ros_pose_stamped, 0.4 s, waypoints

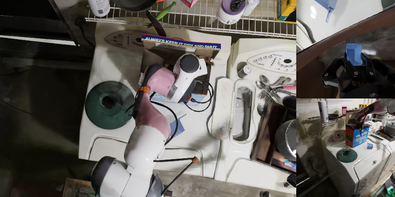R 658 -176 124, 15 0 -99, 36 93 6, 58. Camera 256 -96 1401, 21 4 -98, 17 -98 0
pose: {position: {x: 0.6584, y: -0.1763, z: 0.1236}, orientation: {x: 0.185, y: 0.980, z: 0.015, w: 0.072}}
gripper: {position: 0.0579}

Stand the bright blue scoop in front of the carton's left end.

pose: {position: {x: 0.6524, y: -0.1848, z: 0.1676}, orientation: {x: 0.184, y: 0.980, z: 0.014, w: 0.072}}
gripper: {position: 0.0178}
